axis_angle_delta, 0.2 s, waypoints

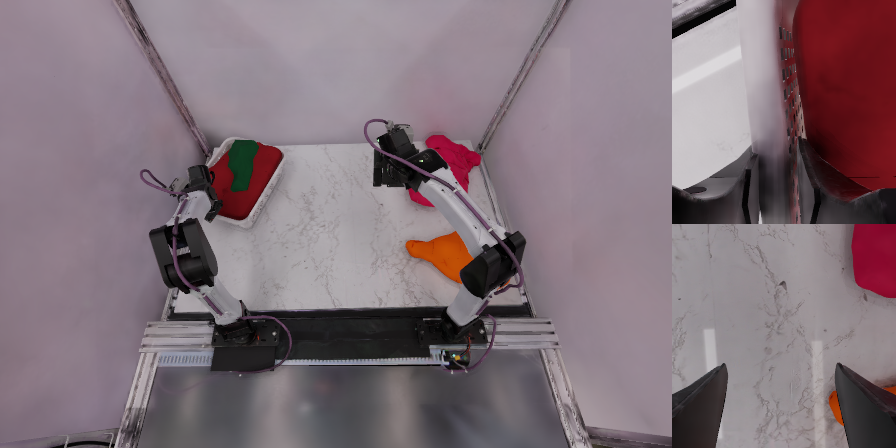R 387 -135 259, 68 -2 -73, -2 -100 0, 68. L 380 462 90, 32 49 -81, 90 -43 9, 20. Camera -166 11 972, 49 2 -87, 0 -100 -3

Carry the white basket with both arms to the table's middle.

right position: -0.5 5.0 -2.3; rotation: -0.29 0.39 -0.87 1.9; gripper: 6.4
left position: -1.2 -1.5 -0.5; rotation: 0.00 0.25 -0.97 20.0; gripper: 0.0
